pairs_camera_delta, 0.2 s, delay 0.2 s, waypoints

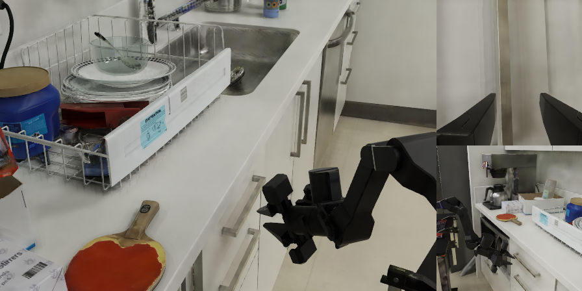R 100 156 1165, -65 5 76, 39 88 27, 32. Camera 571, 0 -89 -46

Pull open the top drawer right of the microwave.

position x=-16 y=-7 z=+13 rotation rx=+0.3 ry=-0.2 rz=+0.2 grip=-1
